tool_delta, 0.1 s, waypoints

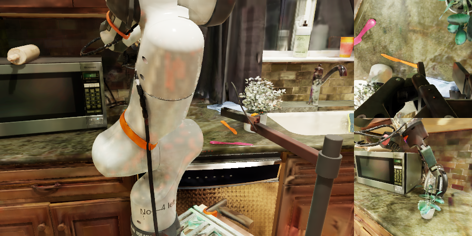R -45 187 1013, 42 85 32, -63 2 77, 40. Camera 435, 0 32 95, 100 0 0

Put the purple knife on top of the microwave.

R490454552509495518501
